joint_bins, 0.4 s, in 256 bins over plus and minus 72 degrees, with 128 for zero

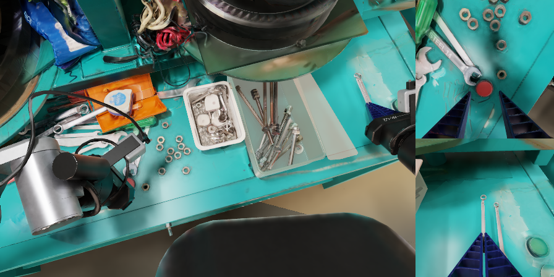R joints 12 -33 -23 -121 -54 56 -107, 401 -382 54, 82 15 -55, 18 -98 1, 5. L joints -37 76 -41 -140 66 77 68, 267 189 39, 17 -19 -97, -77 -64 0, 47. Camera 143 15 752, 28 -2 -96, -8 -100 0

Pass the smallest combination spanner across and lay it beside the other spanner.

127 132 133 137 128 120 120 0 128 128 128 128 128 128 128 116
